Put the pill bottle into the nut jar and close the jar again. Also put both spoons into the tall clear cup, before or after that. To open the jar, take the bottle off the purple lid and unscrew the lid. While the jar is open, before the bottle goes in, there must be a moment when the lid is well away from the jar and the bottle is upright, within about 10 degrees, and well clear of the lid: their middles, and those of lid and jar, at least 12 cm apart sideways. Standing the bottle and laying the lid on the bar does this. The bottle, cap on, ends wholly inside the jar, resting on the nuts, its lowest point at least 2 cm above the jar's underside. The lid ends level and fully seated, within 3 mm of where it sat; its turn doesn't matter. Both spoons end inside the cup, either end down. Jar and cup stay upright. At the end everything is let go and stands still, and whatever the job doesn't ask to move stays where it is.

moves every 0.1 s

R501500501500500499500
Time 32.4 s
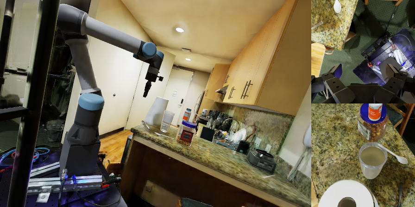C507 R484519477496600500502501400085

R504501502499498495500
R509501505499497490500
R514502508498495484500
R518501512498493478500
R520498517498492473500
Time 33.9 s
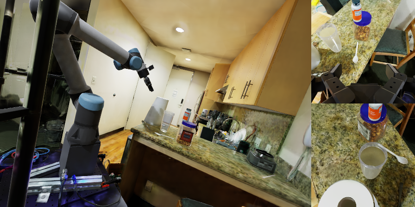C507 R493506491567574510516499401085

R497496502502499494500
R498500501501500497500
R498502500
R498503500
R499503499
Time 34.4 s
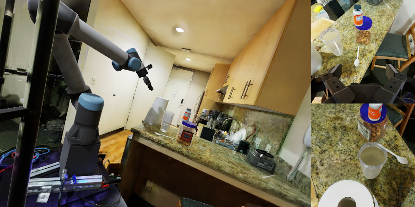C507 R492505492570570512516500401085

R499503499
R500502499
hold
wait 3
R502501502
R507504505
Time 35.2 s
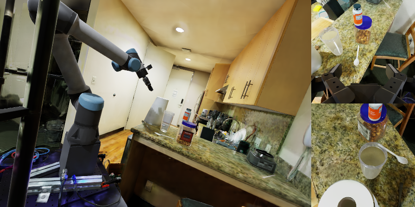C507 R492506491570571511516500401085

R515510511
R524517518500500499500
R534526524500500498500
R542535529501501497500
R548545532501501497500
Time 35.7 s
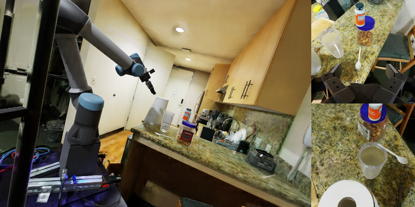C507 R500512497571570511516500401085

R551555534501502496500
R553565533500502496500
R552574532500502496500
R549581528500502496500
R545587523500502496500
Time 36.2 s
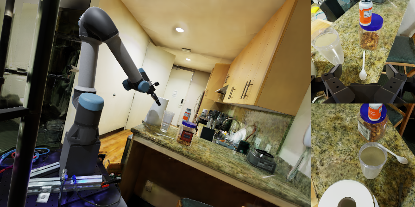C507 R515531507573567511514500401085

R539590518500502496500
R533591512500502496500
R526590507500502496500
R519586502500502496500
R513580498500502497500
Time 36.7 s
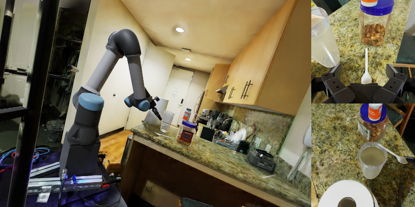C507 R525558511576564509512500401085

R508572495500502497500
R504562493
R501550493
R500536493
R499523495
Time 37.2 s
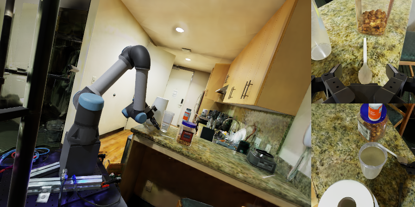C507 R527575510578562508511500401085

R500513497
R500507498
R500504499
R500502499
hold
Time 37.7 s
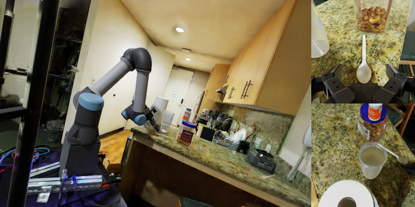C507 R527578509578562508511500401085

hold
hold
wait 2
R500502500500500499464
R500505500500500499464
R499507500500500499464
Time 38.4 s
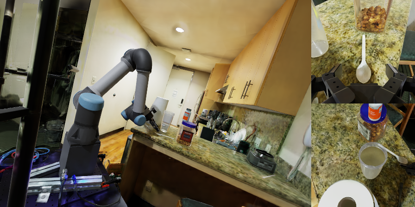C507 R527578509578562508511500401077

R499509500500500499466
R499509501501500500480
R498509501501500500494
R499512501
R499514501
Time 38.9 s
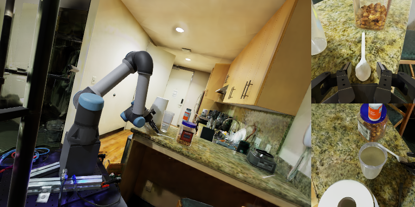C507 R526581508578562508510500401049

R499513501
R500511502
R500507502
R501505502
R501502502
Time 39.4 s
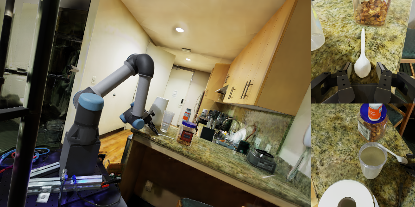C507 R526585508578562508510500401049

R501501502
R501500503500500500460
R501499503500500500460
R501499502500500500460
R500499502500500500460
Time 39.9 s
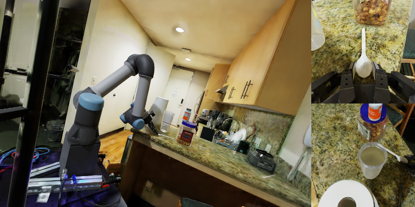C507 R526585509578562508510500401033

R500499501500500500466
R500499501500500500469
R494493504500500500469
R488487507500500500469
R483467510
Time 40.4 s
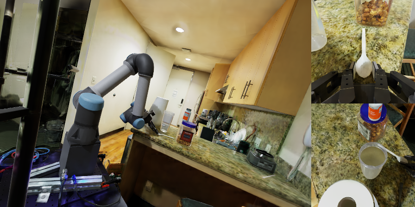C507 R525583510578562508510500401032

R479450512
R481432512
R484420513
R493413516
R500410520
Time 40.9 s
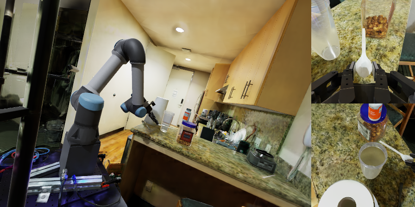C507 R521564514578562508510500401032

R503431517
R510432523
R516432528
R522428535
R526423540
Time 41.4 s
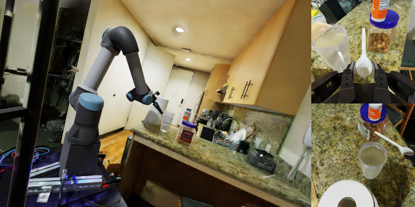C507 R525542522578562508510500401032

R521440532
R521444530501503507490
R520448528503505514490
R518453526504507521490
R516457523505508526490
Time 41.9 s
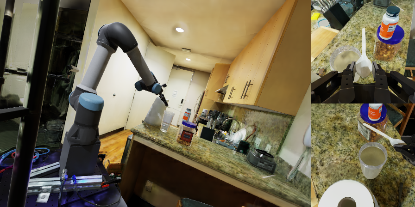C507 R531525532572569507507502400032

R513463519505508529490
R511468515505509531490
R510472513505509532490
R509474512505510532490
R509476512505510532490
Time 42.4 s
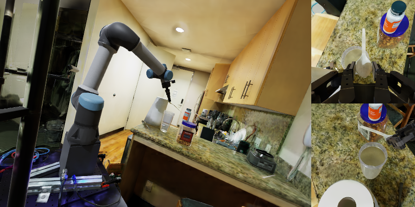C507 R534516538547588505497508400032

R509477512505510532490
R509477512505510532490
R509477512505509532490
R509477512505509532490
R509477513505509532490
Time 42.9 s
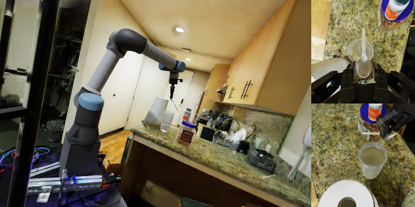C507 R537508542516598507484509402032

R509477513506510532490
R509477513506510532490
R510477513506510532490
R510477513505510532490
R510478513505510532490
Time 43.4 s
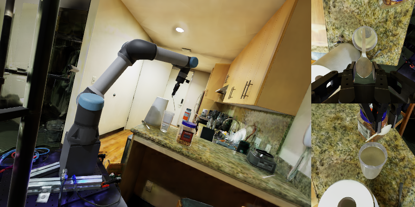C507 R539501546484598512472507404032

R510478513505510532490
R508484510504507524490
R507490506503505517490
R505495503502503509490
R504499501501502505490
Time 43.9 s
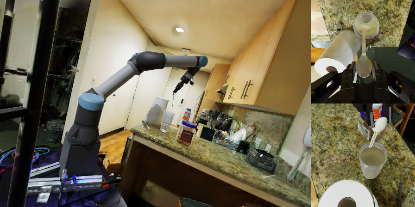C507 R541496549463591517464503407032

R503501500
R503502500
R503502500
R502502500
hold
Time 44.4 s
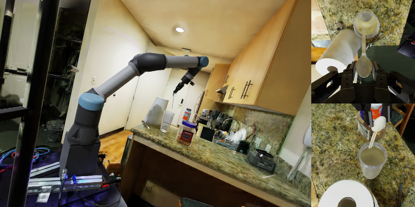C507 R541496549462591518463503407032

hold
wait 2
R501506501
R504520503
R508541505
R510565506
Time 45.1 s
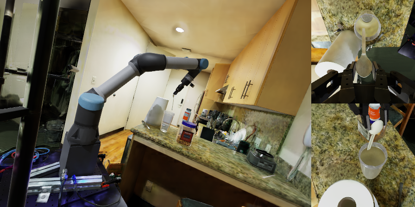C507 R543501550462591518463503407032

R508587505
R504604502
R497611499
R491609495
R486597493
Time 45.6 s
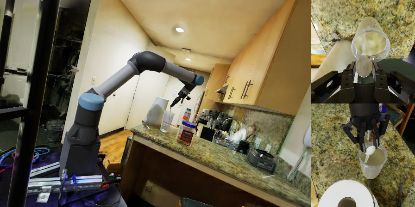C507 R544531550461590518463503407032

R486574492
R489548494
R492527496
R495512498
R497504499
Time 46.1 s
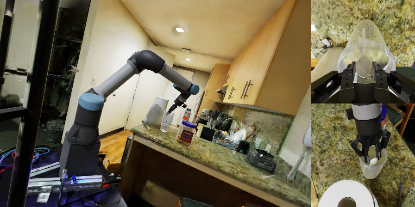C507 R541547549461590518463503407032

hold
hold
R499498500
hold
hold
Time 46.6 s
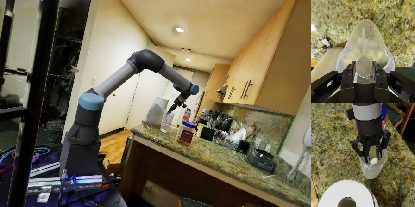C507 R541547548462591518463503407032

hold
R500500500500500500514
R500500500500500500509
R500500500500500500509
R500500500500500500509
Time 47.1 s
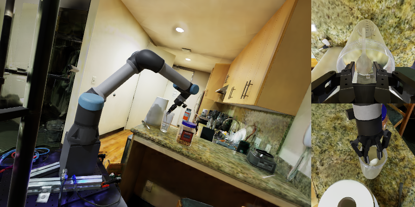C507 R541546549462591518463503407039

R500491500
R500481500
R499463500500500500505
R498448499499500500505
R487437495495501498505
